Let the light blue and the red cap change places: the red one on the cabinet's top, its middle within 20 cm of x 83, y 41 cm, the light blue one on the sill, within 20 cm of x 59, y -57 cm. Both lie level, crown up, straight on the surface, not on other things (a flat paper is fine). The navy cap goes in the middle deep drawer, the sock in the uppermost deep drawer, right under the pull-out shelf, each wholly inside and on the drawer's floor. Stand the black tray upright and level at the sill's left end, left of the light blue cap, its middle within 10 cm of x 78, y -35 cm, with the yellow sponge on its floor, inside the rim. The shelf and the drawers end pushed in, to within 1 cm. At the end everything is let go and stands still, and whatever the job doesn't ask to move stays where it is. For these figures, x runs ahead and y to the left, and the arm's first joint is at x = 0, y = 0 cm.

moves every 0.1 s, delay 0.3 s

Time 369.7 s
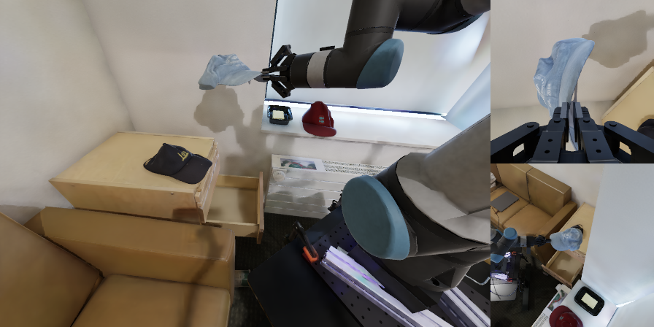C540 R518529391439524575518597483005

R572447513502528497495
R558456510501522498495
R562454511501524498495
R565452511501525498495
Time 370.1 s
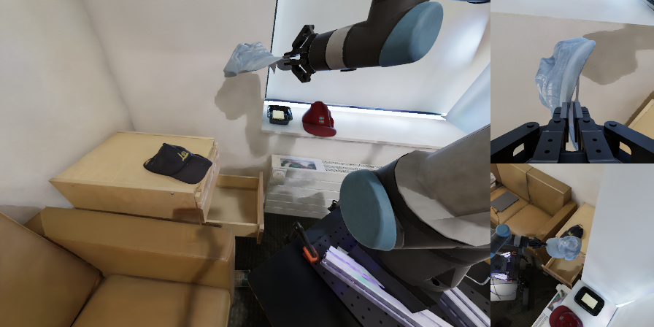C540 R533519394456525586516597480005

R551461509501520498495
R537470506501514499495
R522481503501508499495
R511488501501504499495
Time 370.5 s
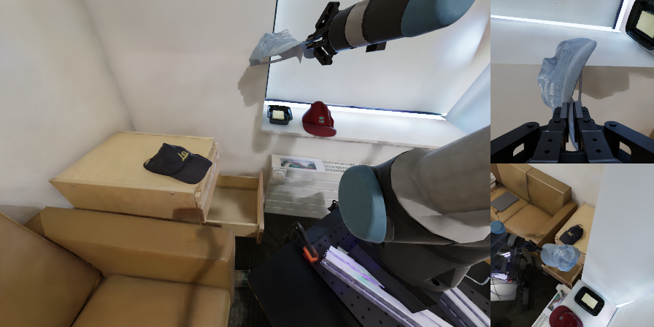C540 R548509397475525593513596477005

R506493500
R503495500
R502496499
R501497500
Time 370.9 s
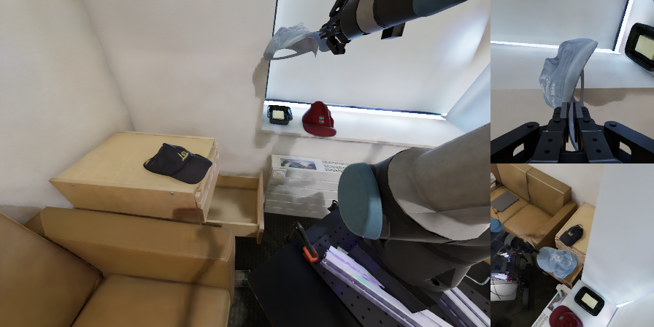C540 R555504399484526595512596476005

hold
hold
hold
hold
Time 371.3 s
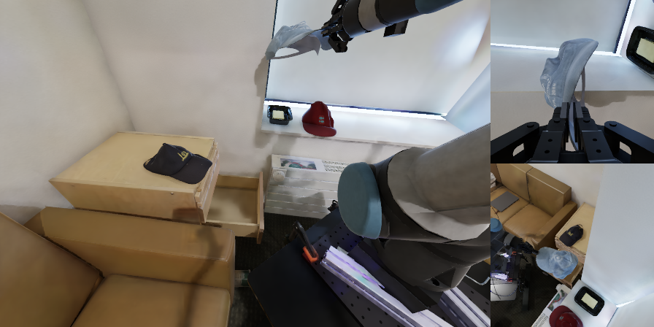C540 R556503398485525596512596477005

hold
hold
hold
hold
hold
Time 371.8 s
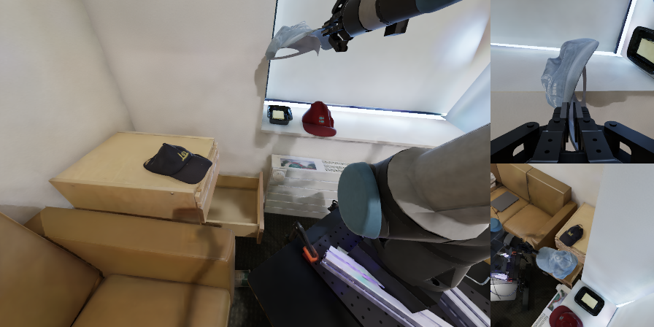C540 R556502398484525596513597477005

hold
R503503506500501500495
R512509523501502500495
R529518547501504500495
R551530575502506499495
R578545599503509499495
R569539583503507499495
